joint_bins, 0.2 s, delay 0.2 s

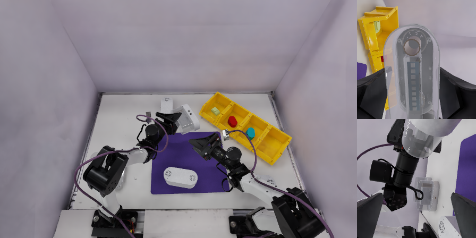R joints 29 78 26 47 -17 74, 298 -42 199, 69 72 -8, 13 -23 -96, 94. L joints -27 106 49 52 0 -91, 446 39 184, 89 -45 -9, 9 -2 100, 62. Camera -83 6 989, 55 3 -84, 4 -100 -1

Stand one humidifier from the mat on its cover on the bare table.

127 127 135 110 117 109 255 143 123 133 108 148 148 57
